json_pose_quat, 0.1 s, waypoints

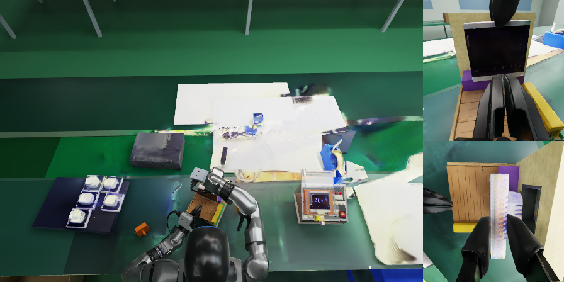R 330 11 204, 11 23 -97, 91 -42 0, 16. L 269 48 156, 82 -57 0, -57 -82 0, 2. Camera -97 -6 1178, 57 0 -82, -1 -100 -1
{"right": {"position": [0.330, 0.011, 0.204], "rotation": [0.069, -0.835, -0.535, -0.109], "gripper": 0.016}, "left": {"position": [0.269, 0.048, 0.156], "rotation": [0.213, 0.675, -0.212, 0.674], "gripper": 0.002}}

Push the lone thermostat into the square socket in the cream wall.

{"right": {"position": [0.332, 0.011, 0.204], "rotation": [0.068, -0.834, -0.536, -0.109], "gripper": 0.000}, "left": {"rotation": [0.215, 0.675, -0.215, 0.673]}}
